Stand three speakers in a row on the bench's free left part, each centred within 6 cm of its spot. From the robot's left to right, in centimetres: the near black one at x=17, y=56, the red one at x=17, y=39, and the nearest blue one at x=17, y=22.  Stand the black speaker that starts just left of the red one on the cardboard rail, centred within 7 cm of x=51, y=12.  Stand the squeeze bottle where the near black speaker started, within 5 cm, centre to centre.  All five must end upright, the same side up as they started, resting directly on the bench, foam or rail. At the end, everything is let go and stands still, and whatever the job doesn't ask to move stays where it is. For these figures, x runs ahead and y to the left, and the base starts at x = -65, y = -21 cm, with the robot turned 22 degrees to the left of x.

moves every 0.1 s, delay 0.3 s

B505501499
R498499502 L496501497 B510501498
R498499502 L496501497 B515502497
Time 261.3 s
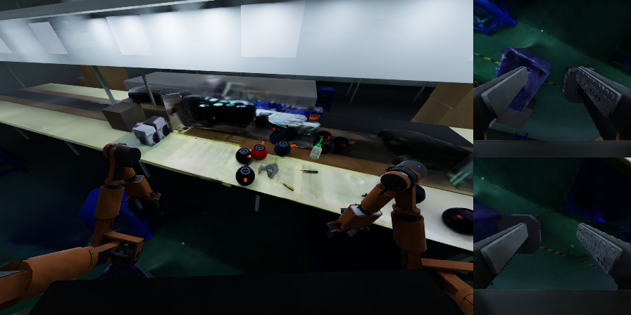C539 R595656316499600503600501505073e627634281 L394654348498600498600502505071e391627297 E500539

R499499502 L498501498 B519503497
L498501498 B520503496
L498501498 B520504496
B520503496
B520504495
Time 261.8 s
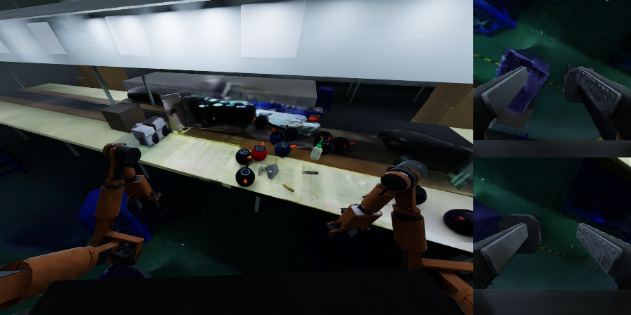C540 R597654315499600503600501503073e628632279 L396652351498600498600502503071e392625300 E500539

B520503495
B520504495
B520504496
B519504496
B519504496
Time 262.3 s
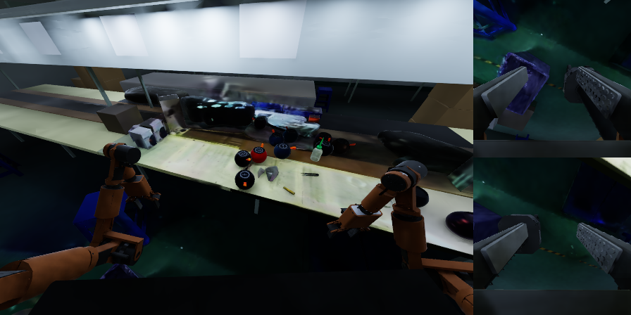C540 R596659315499600503600501505073e628636280 L395657347498600498600502505071e392629295 E500539

B519503496
B520503495
B520503495
B520504495
B520504495
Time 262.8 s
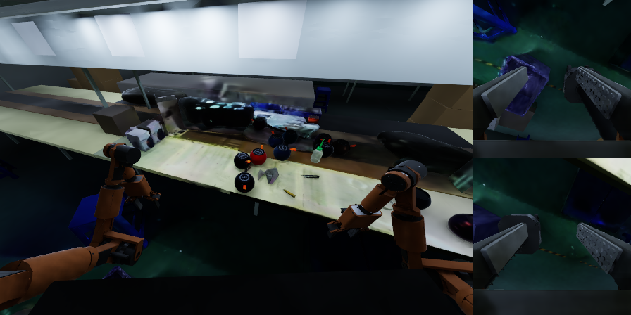C540 R593657316499600503600501504073e625635280 L392655348498600498600502505071e389627297 E500539

B520504496
B520504496
B520503496
B520503496
B520503495
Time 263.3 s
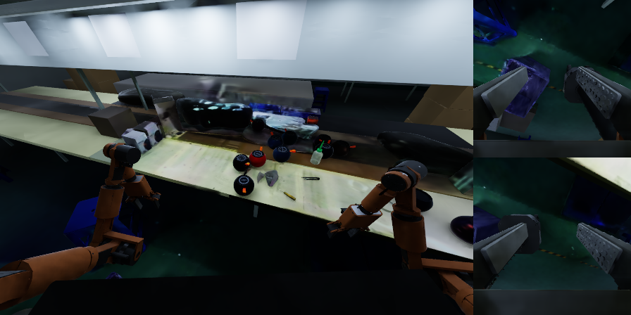C540 R597658315499600503600501503073e628635279 L396655349498600498600502504071e392628298 E500539

B519504495
B519504495
B519504496
B520504496
B520504496
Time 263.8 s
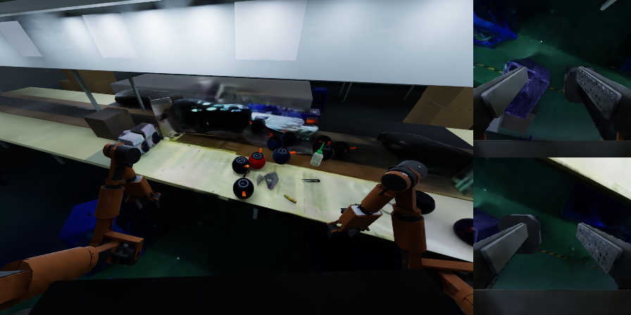C539 R596660316499600503600501504073e628637281 L395657350498600498600502505071e392630299 E500539

B520504495
B520503495
B520503495
B520503496
B520504496
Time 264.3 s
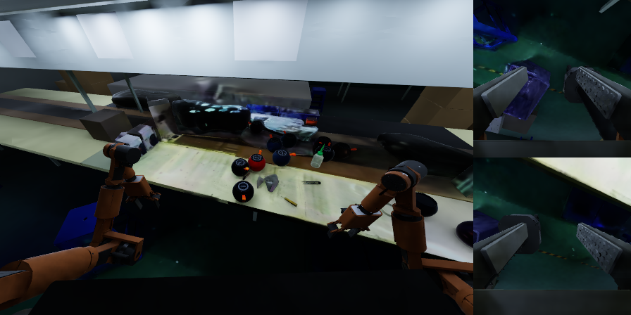C540 R596662312499600503600501502073e628640276 L396660348498600498600502503071e392632297 E500539

B520504496
B520504495
B520504495
B519503495
B519503496
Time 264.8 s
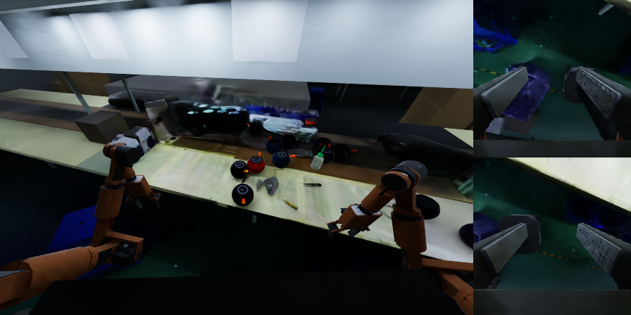C539 R596659313499600503600501502073e627636277 L395656350498600498600502503071e392629299 E500539

B519503496
B520504496
B520504495
B520504495
B520504495
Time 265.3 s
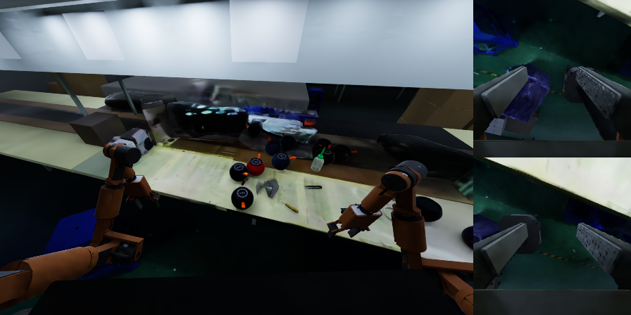C540 R597661314499600503600501503073e628638278 L396658349498600498600502504071e393631298 E500539

B520504495
B520504496
B520504496
B519503496
B519503495
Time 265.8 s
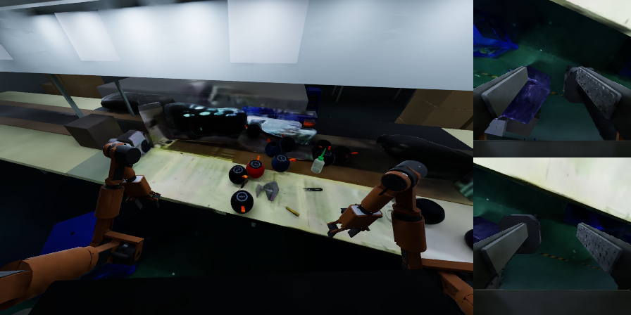C540 R597659316499600503600501505073e630637281 L396657347498600498600502506071e393629295 E500539

B519503495
B520504495
B520504496
B520504496
B520504496
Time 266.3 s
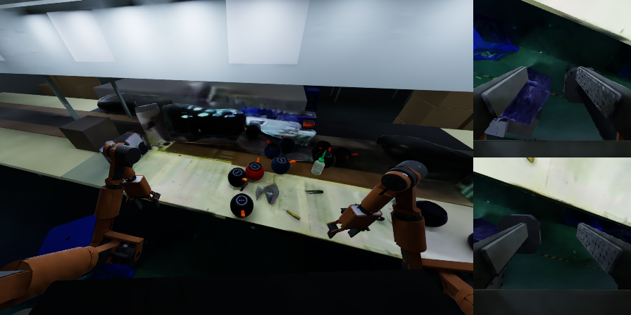C540 R596658314499600503600501503073e628635279 L395656349498600498600502504071e392628298 E500539

B520504495
B520504495
B520504495
B519503496
B519503496
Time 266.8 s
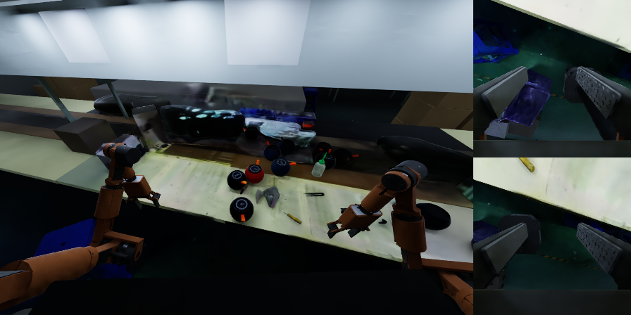C539 R597657316499600503600501503073e628634280 L396655350498600498600502504071e392627299 E500539

B514503497
B510502498
B505502499
hold
hold
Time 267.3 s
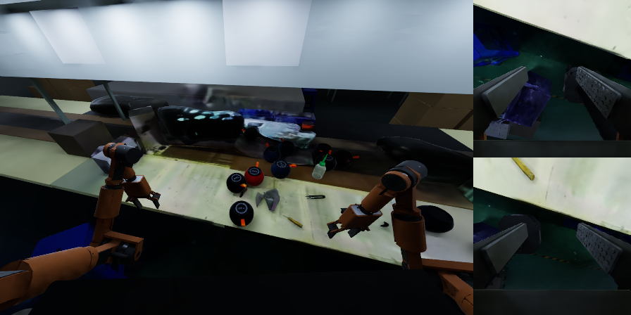C539 R598658315499600503600501504073e629635279 L396655348498600498600502505071e393628297 E500539

hold
L505500502e502499501
L521502508500501499500e508497505
L542504514500502498500e516495509
L563504518500502497500e524492513
L580504518500502497500e530489516
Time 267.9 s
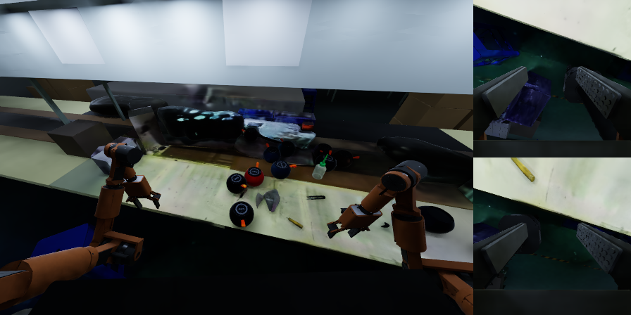C539 R598658315499600503600501504073e629635279 L398656348498600498600503505071e395627298 E500539

L593503515500503497500e535486517
L603502508500503497500e540483518
L607500499e543480517
L605499491e545478515
L599499484500500500500e544476513
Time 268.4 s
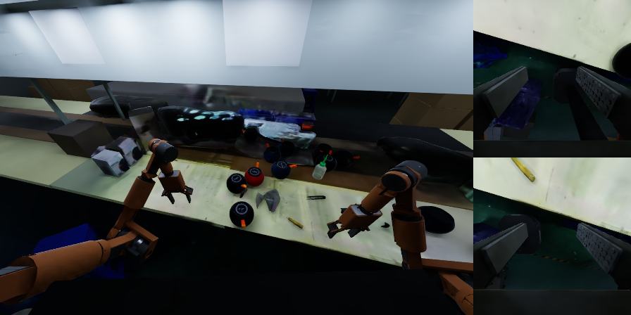C539 R598658315499600503600501504073e629635279 L436658357502600497600498503071e408622304 E500539

L590499478501499500500e542476510
L577499476502499501500e539477507
L563500477502498502500e535478504
L550500480502497502500e529480503
L536499484e521485501
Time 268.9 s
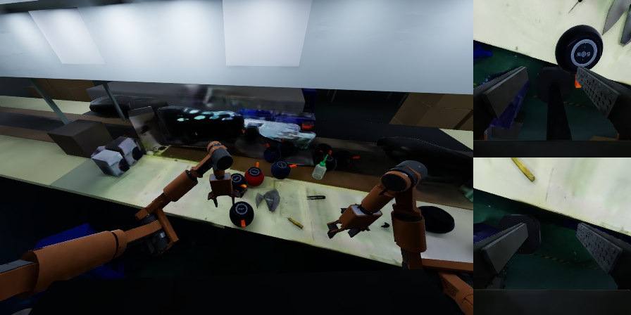C539 R598658315499600503600501504073e629635279 L491659349502600498600498506071e431610311 E500539

L520499491501499501500e512491500
L507500497e505496500
hold
hold
hold
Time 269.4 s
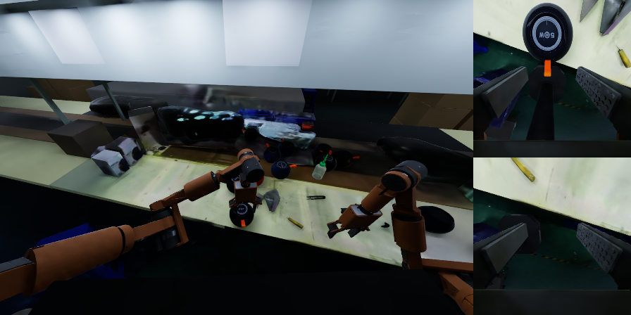C539 R598658315499600503600501504073e629635279 L507659343500600500600500509071e441604312 E500539

hold
L499516499e495507498
L495553496e485523491
L490580491500501500500e478534485
L489569489e481529486
L494531494e491513493
L497507499
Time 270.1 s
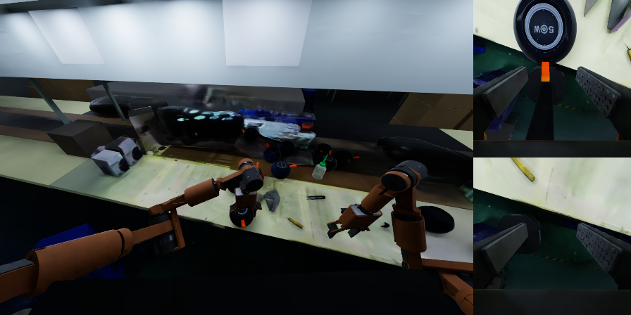C539 R598658315499600503600501504073e629635279 L506677341501600501600499508071e438608311 E500539

hold
hold
hold
L500500500500501500460
L500500500500501500460
L500500500500500500460
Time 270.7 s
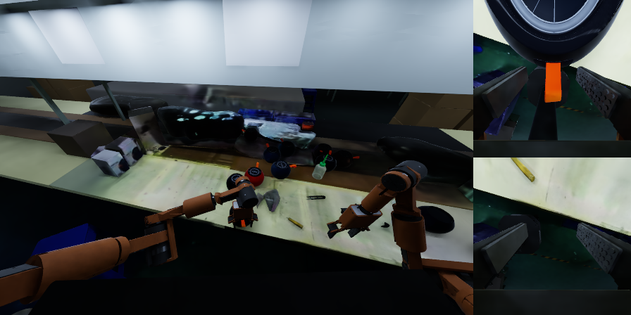C539 R598658315499600503600501504073e629635279 L504686339500600500600500508071e434615308 E500539

L500500500500500500460
L500499500500500500474
L500499500500500500484
L500500500500500500484
L500500500500500500484
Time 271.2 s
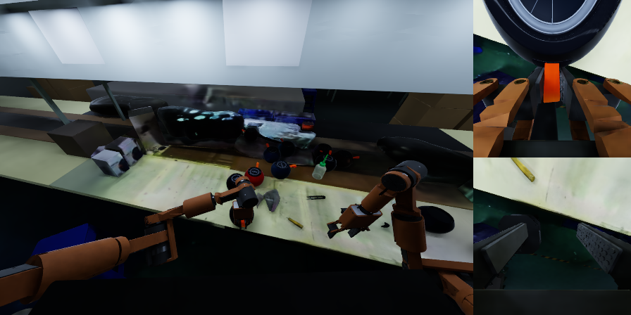C539 R598658315499600503600501504073e629635279 L504686339500600500600500507018e434614308 E500539

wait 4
L502475501e500487510
L502429501e499463526
L499419500e499457528
L499457501e499476515
L499491501
L500500500
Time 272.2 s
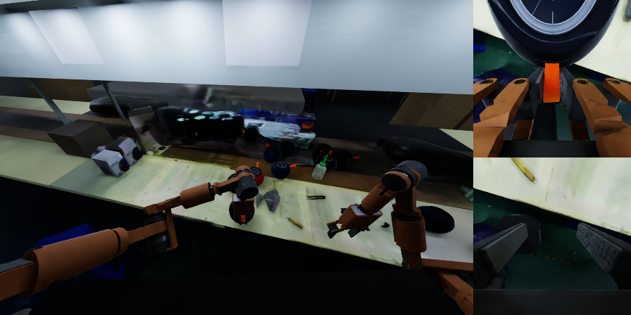C539 R598658315499600503600501504073e629635279 L505664340500600501600500508018e434607313 E500539

hold
hold
hold
L489504513500498500490e492500503
L456517544498491502490e471499508
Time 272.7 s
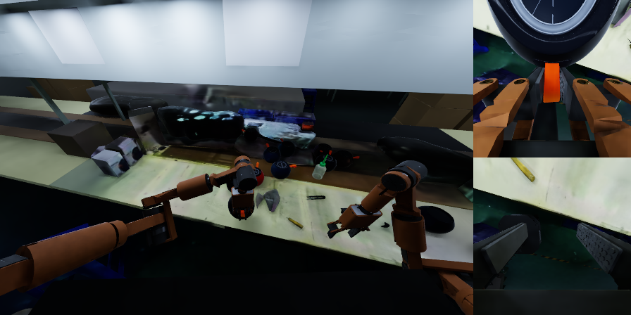C539 R598658315499600503600501504073e629635279 L504663339500600500600500508018e430602317 E500539

L409529581497483503490e446496514
L361533603497476503490e423491515
L407518564499483502490e450492509
L388511558500482501490e447488505
L341509570501479498490e426481502
L379503548502480501490e447485501
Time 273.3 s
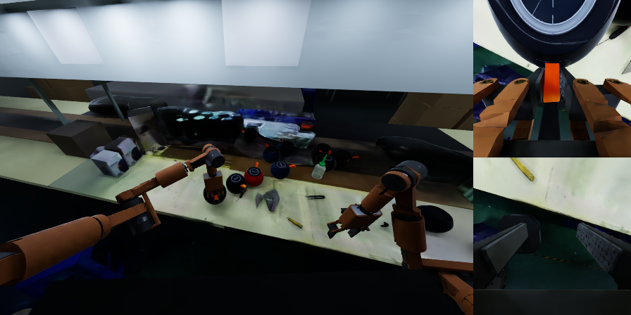C539 R597658315499600503600501504073e629635279 L464673370497600496595504532018e411600320 E500539

L394498527502484500490e455485496
L383495525503485497490e451482494
L398492518504485500490e460485494
L459496504501494500490e483494496
L494499501
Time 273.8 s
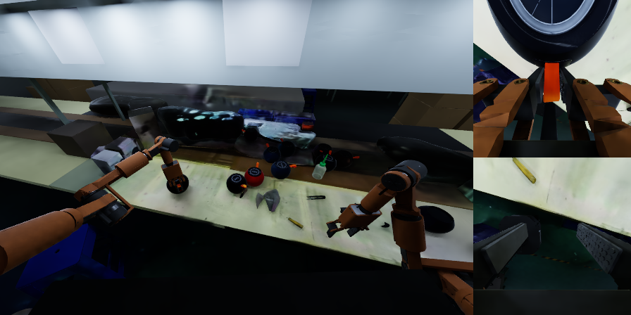C539 R598658315499600503600501504073e629635280 L394676395499600499579502561018e385593320 E500539

L501499501
hold
hold
hold
L500511501e503503500
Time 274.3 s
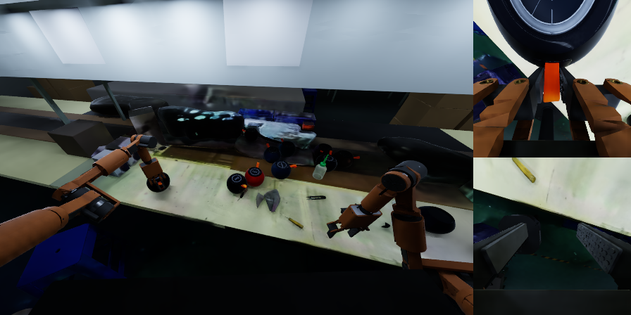C539 R598658315499600503600501504073e629635279 L385675396500600499576500565018e377590319 E500539

L501532501e511507501
L501536500e513508501
L501519499e507504501
L501503501
hold
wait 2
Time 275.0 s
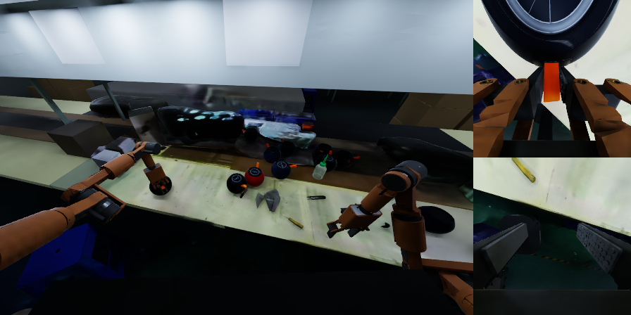C539 R597658315499600503600501504073e629635279 L386685396501600500576500565018e381592320 E500539

L499500500500500500540
L500500500500500500540
L500500500500500500540
L501500500500500500533
L500499500500500500519
L500499500500500500511
hold
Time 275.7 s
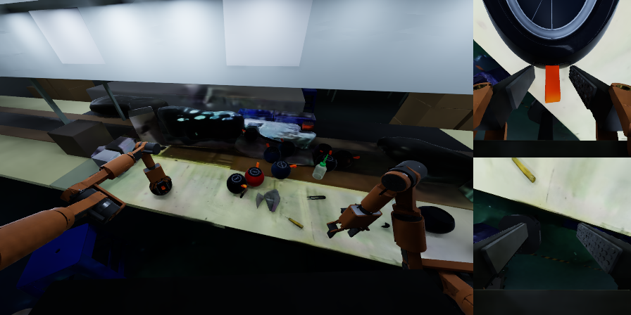C539 R597658315499600503600501504073e629635279 L385685397501600500576499565057e381592320 E500539

hold
hold
L501486501e496496501
L501455502e487487501
L498432500e480481500
L496442498e483483500
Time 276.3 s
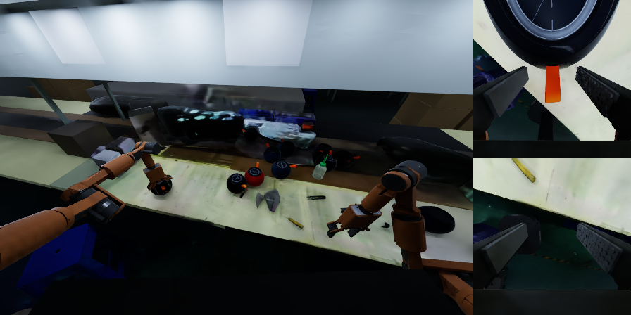C539 R597658315499600503600501504073e629635279 L385683397500600500576500565070e379591320 E500539

L497474499e492492500
L500495501
hold
hold
hold
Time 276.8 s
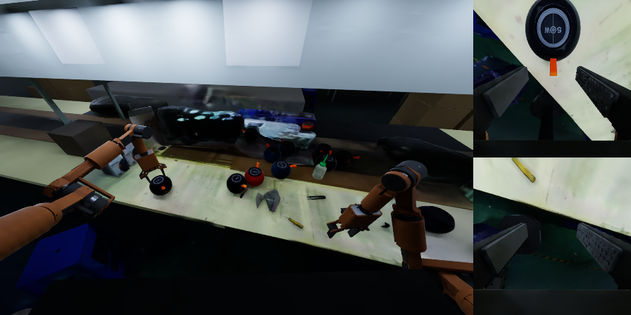C539 R597658315499600503600501504073e629635280 L384662397500600501576500565070e373585320 E500539

B505502504
B509505510
B513508514
B516510516
B517511518
B517512519
B517512519
B517512519
